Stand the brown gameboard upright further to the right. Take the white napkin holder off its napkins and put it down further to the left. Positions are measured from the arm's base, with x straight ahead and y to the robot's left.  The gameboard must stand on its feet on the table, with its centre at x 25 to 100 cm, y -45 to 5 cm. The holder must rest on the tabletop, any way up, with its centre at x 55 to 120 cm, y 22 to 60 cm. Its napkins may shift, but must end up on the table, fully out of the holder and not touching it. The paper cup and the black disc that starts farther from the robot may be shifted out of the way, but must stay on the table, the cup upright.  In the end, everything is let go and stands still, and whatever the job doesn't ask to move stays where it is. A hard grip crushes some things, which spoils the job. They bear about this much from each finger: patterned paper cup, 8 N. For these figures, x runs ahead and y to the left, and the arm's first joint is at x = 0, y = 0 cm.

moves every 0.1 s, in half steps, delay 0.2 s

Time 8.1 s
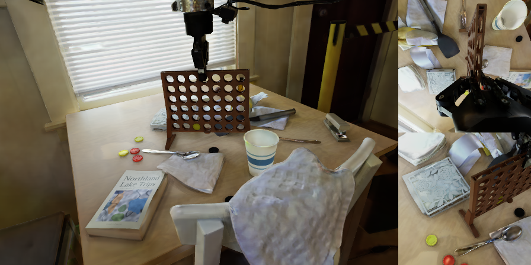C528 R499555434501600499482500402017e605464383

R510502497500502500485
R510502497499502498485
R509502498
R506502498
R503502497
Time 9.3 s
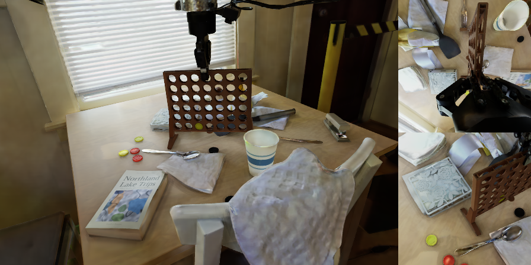C528 R501554434501600500481500402015e607462382

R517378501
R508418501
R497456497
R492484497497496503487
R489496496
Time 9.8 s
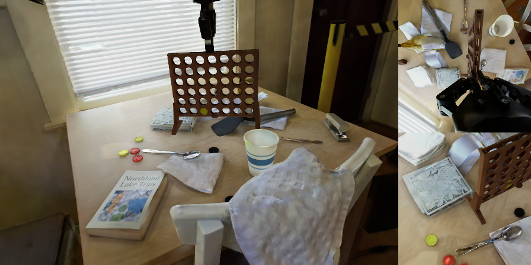C528 R506535435501600501480501402009e612457380

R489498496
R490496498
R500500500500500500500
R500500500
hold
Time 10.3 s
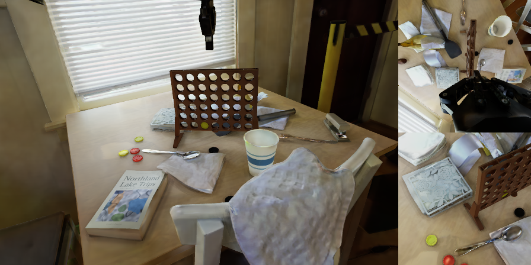C528 R505534434500600500481500402000e612456379

hold
R500500500500500500540
R500500500500500500540
R500500500500500500540
R500500500500500500540
R500500500500500500537
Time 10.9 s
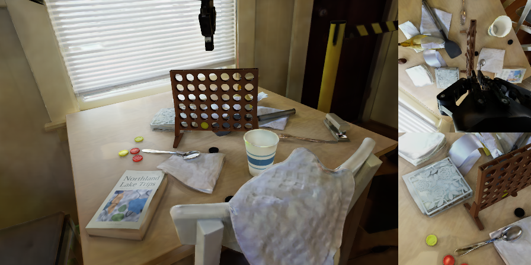C528 R505534434500600500481500402016e612456379

R500500500500500500528
R500500500500500500520
R500500500500500500511
hold
hold
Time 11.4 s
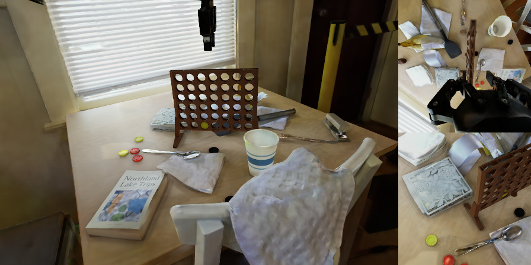C528 R505534434500600500481500402057e612456379

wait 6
R505528503
R508554506500504500500
R509578508500504500495
R505590509501504502495
R500588506503504503492
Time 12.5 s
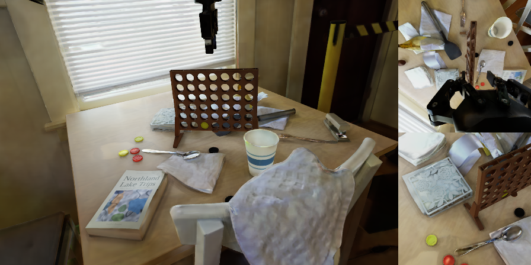C528 R507538434501600500480500402057e612456380

R495580504
R495562504504502505500
R495544504504502505500
R494524505504502505460
R494510505504502505460
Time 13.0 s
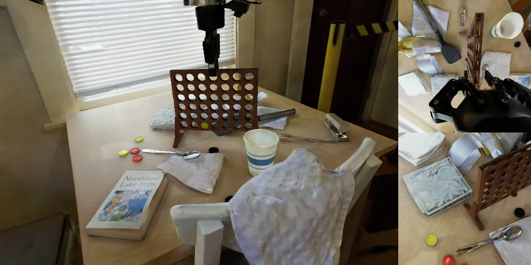C528 R508553435502600498480499402048e610459381

R495502507504502505460
R494502508504502505464
R494502505504502505474
R497502505504502505482
R497502503503502503485
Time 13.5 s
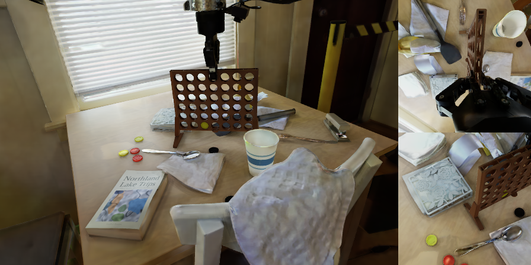C528 R507555435502600499480499402017e610459382

R500502503503502503485
R501502502501502502485
hold
hold
hold
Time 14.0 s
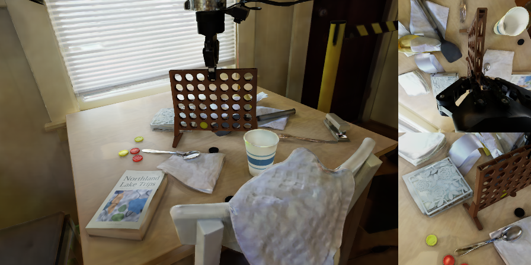C528 R507555435500600500479500402015e610459381

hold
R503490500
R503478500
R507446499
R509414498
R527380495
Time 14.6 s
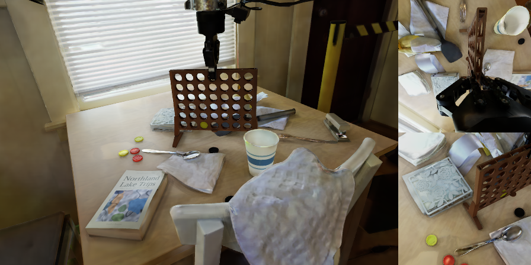C528 R507555436499600500478500402015e611458381

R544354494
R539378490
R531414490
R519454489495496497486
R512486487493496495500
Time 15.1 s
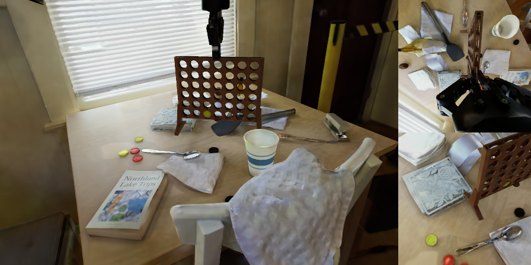C528 R510539437498600502477502403009e615453379

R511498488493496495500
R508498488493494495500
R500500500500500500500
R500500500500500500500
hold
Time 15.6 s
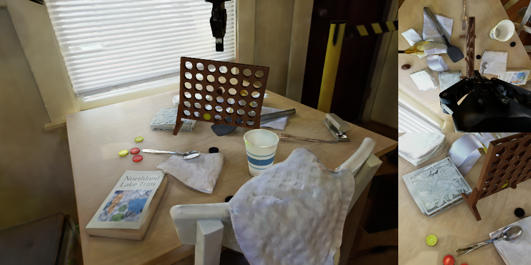C528 R513536436500600501477501403000e617451378

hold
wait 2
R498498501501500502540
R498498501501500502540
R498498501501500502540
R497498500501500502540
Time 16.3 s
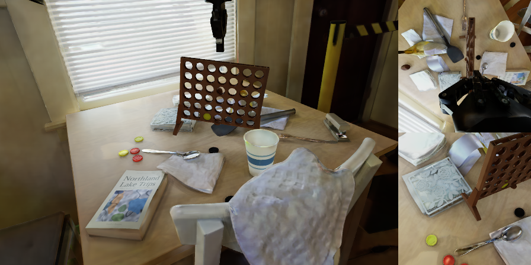C528 R513536436500600501477501403008e617451378

R497498500501500502537
R497498500501500502529
R497498500501500502520
R497498500500500500511
hold
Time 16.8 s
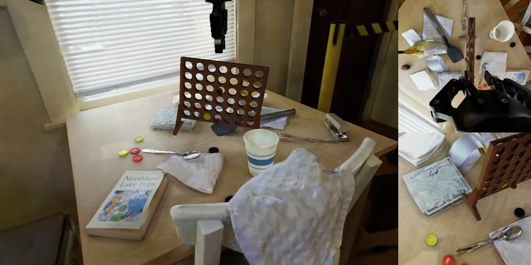C528 R513536436500600501477501403050e617451378

hold
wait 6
R511520507503500513500
R522542513505500527500
R523566509504500526495
R528578499501498517495
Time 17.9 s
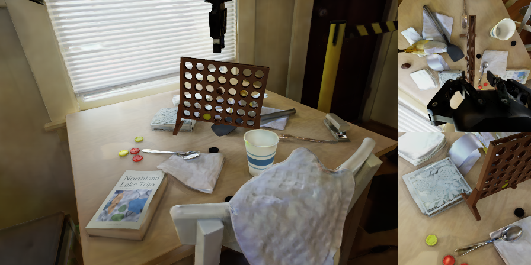C528 R512537437496600502477502403057e618451378

R523558490499498508500
R511552485500496506500
R502544487498496504500
R501540492
R499540496
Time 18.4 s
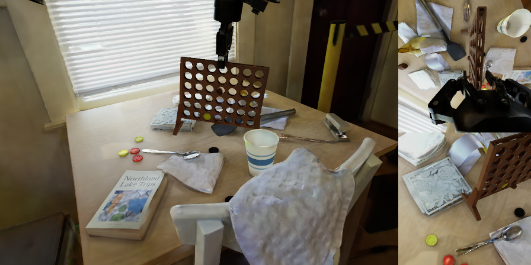C528 R514548439488599504476501403052e621449378

R494538500
R493532501
R493526501498498504460
R494518500498498504460
R494514500498498504460
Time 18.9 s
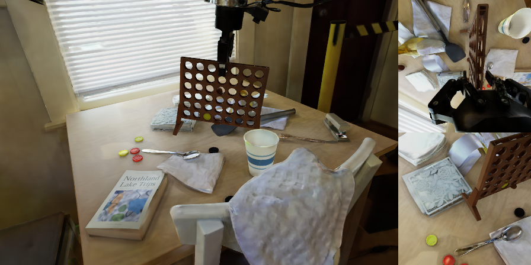C528 R514553438488599504476501403051e621449378

R496512498497498503460
R496510498497496503469
R497510500498496501478
R498510501500498500485
R498510501500498500485
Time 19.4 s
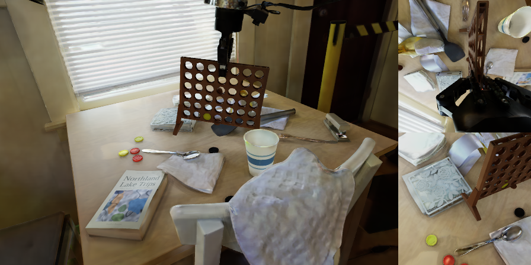C528 R514554438487599504476500403015e620450378

R498508501500498500485
R498508501
R500508503
R501508502
R501508502
